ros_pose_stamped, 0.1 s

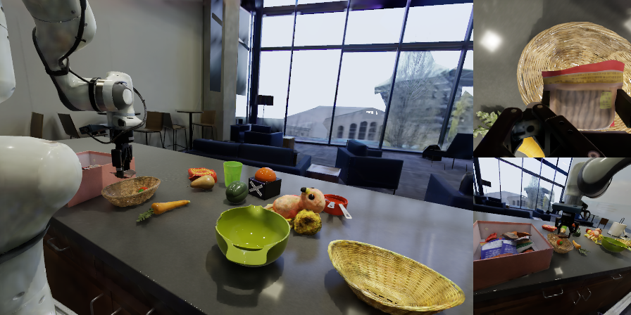R 435 248 114, -6 -3 -100, 84 54 -6, 69. Camera -127 -444 382, 89 39 -23, 41 -91 4
pose: {position: {x: 0.4347, y: 0.2483, z: 0.1136}, orientation: {x: -0.480, y: -0.877, z: 0.027, w: 0.017}}
gripper: {position: 0.0687}

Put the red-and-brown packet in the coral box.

pose: {position: {x: 0.4361, y: 0.2488, z: 0.1157}, orientation: {x: -0.480, y: -0.877, z: 0.028, w: 0.015}}
gripper: {position: 0.0678}
